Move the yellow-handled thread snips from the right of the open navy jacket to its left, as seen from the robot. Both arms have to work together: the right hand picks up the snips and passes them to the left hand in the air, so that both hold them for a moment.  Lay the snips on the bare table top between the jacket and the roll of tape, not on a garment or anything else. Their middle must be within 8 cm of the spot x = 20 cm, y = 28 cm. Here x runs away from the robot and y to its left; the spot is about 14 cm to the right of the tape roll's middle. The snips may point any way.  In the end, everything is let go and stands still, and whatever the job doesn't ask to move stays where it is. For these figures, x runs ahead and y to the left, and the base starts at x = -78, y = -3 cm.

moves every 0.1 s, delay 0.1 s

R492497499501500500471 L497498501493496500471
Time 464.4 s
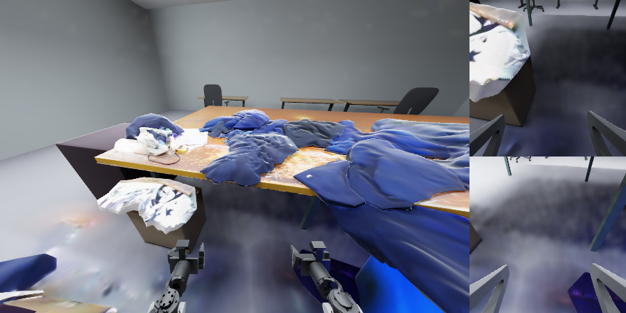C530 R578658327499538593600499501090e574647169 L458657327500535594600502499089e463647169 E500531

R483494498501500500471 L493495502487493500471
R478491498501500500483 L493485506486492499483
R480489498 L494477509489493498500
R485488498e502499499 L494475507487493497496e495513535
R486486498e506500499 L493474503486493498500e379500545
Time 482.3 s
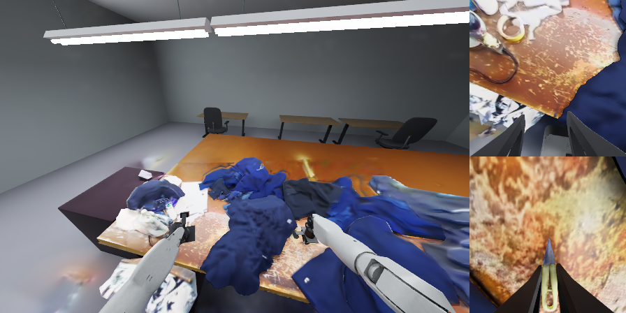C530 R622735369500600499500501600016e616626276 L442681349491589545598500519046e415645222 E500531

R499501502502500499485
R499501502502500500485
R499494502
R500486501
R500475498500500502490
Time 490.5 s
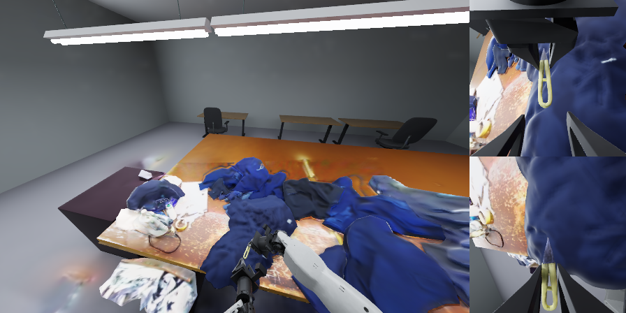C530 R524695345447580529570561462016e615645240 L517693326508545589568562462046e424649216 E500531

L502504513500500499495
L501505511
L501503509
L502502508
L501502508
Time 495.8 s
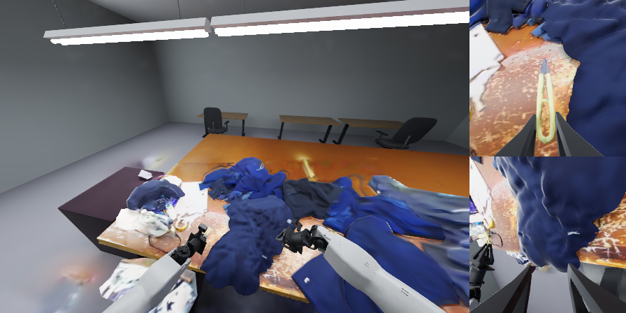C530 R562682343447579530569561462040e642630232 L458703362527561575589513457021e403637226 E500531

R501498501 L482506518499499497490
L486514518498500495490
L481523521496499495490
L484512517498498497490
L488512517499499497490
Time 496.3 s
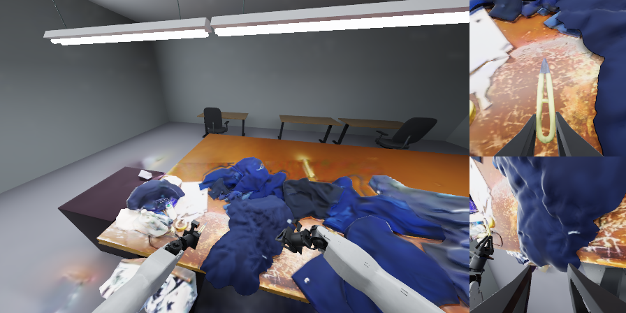C530 R561682343447579530569561462040e642630232 L447711370529562573591506458021e406637232 E500531

L491518518500500497490
L486525520499499497490
L492517514
L497513512
L500513510
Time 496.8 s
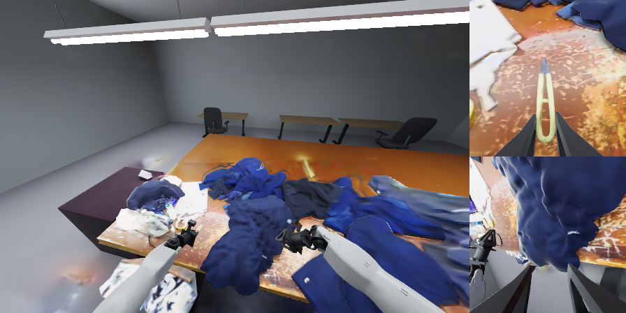C530 R561682343447579530569561462040e642630232 L441720377531562572591502459021e411639240 E500531

L500514509499500499490
L501512507
L500507507
L500504506
L501504504
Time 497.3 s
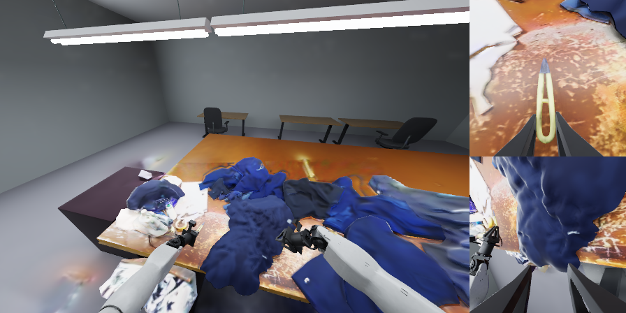C530 R562682343447579530569561462040e642630232 L440727380531562572591501459021e416640246 E500531

L501505504
L501505504
L502504505
L502501504
L502499503
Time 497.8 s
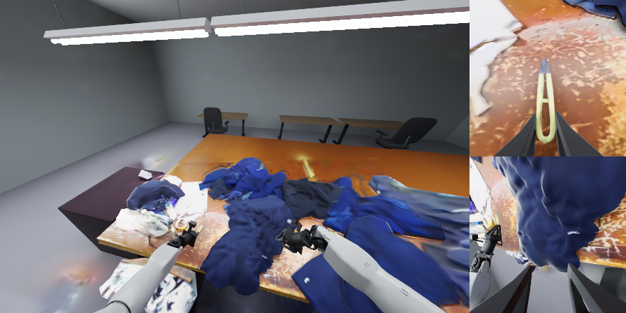C530 R562682343447579530569561462040e642630232 L439730381531562572591501459021e418640248 E500531

L502498501
L502498501
L502497501
L502497501
L502498501
L502498501
L502498501
hold
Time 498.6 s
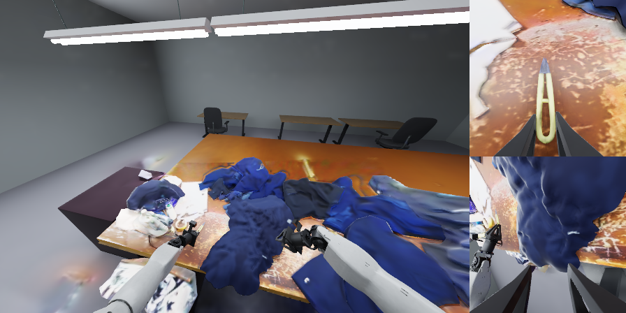C530 R562682343447579530569561462040e642630232 L440730382532562572591501459021e419640249 E500531

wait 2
L499502500
L500504500
L499505500
L501505500
L500506500
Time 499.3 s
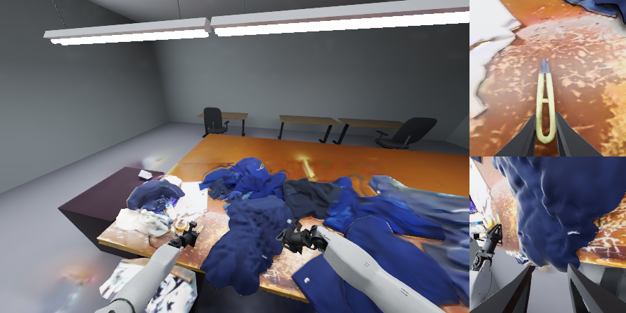C530 R562682343447579530569561462040e642630232 L440732382532562572591501459021e420641250 E500531

L500504500
L500504500
L500503501
L499504501
L500504500
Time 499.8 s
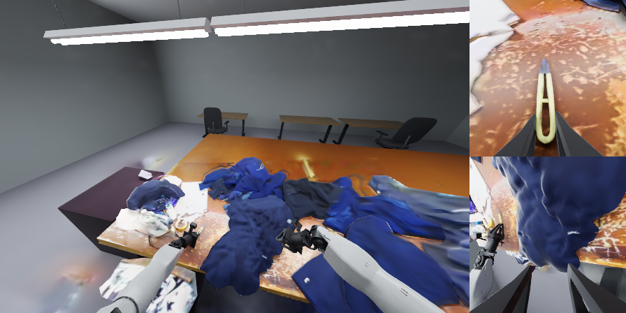C530 R562682343447579530569561462040e642630232 L440735382532562572591501459021e422641251 E500531

L500500500
L500500500
hold
hold
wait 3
L499500499500500500522
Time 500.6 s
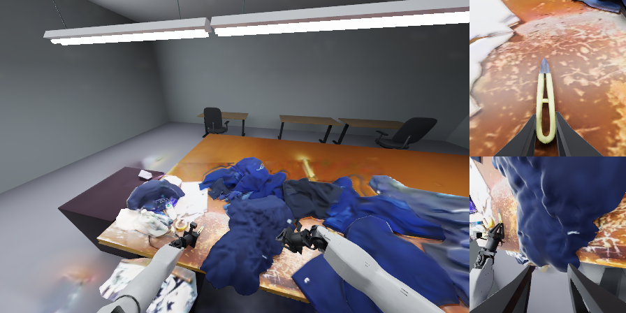C530 R562682343447579530569561462040e642630232 L440735382532561572591501458021e423641252 E500531

L500500500500500500522
L499500500500500500520
L498499500
hold
hold
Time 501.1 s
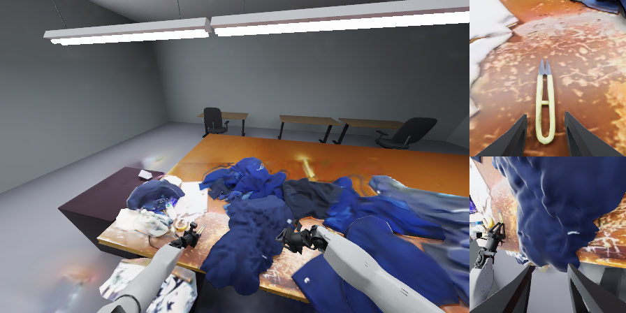C530 R562682343447579530569561462040e642630232 L440735382533561572591501458041e422641251 E500531

hold
L498489498
L498479495
L497465488
L489458483
L487456479
L487457478
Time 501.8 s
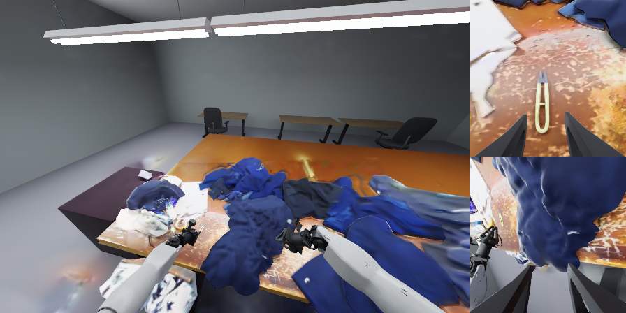C530 R562682343447579530569561462040e642630232 L440721379532561572591501458041e413639243 E500531

L491457476
L492457476
L495474484e484492479
L497491492e496498490
L502502496
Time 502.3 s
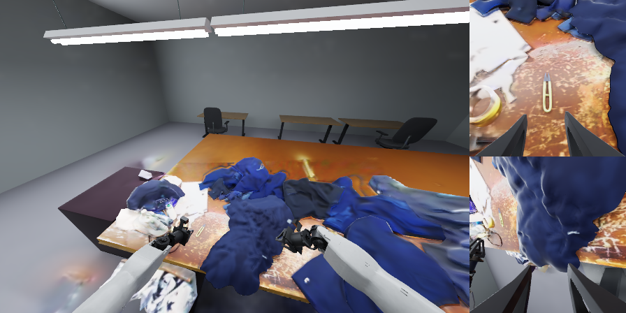C530 R562682343447579530569561462040e642630232 L434704371531561573591502459041e399633231 E500531

L507502496
L505499499
L501498500
L501498500
L501498500
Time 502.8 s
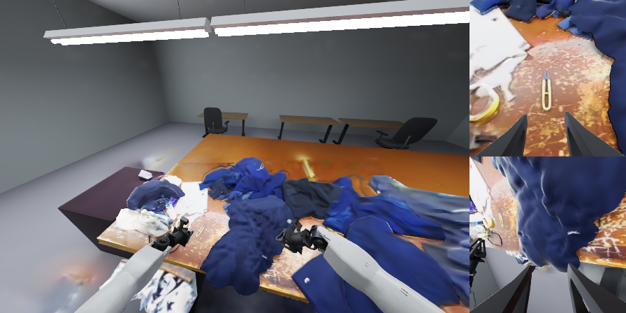C530 R562682343447579530569561462040e642630232 L435705370532562572591501458041e400634230 E500531

hold
hold
hold
hold
L499498500
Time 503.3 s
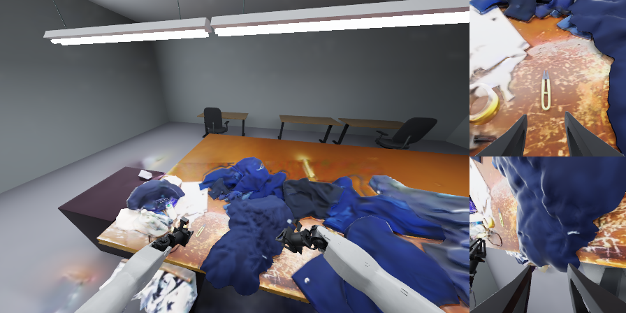C530 R562682343447579530569561462040e642630232 L435705370532562572591501458041e400634230 E500531

hold
hold
hold
hold
hold
